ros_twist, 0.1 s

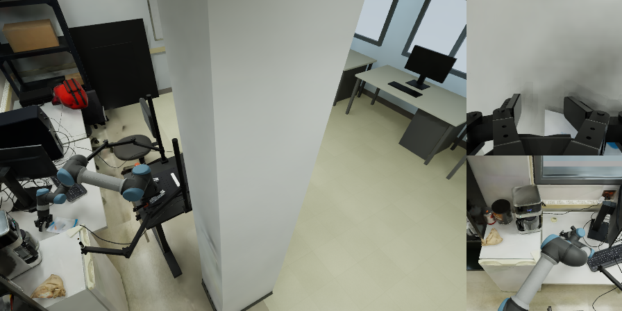R 772 -249 24, 36 40 -85, -56 -63 -53, 45. Camera 105 1412 1740, -38 -64 -67, -86 52 0

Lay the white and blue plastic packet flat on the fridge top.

twist: {linear: {x: -0.044, y: 0.033, z: 0.002}, angular: {x: 0.00, y: 0.00, z: 0.06}}
gripper: {position: 0.045}
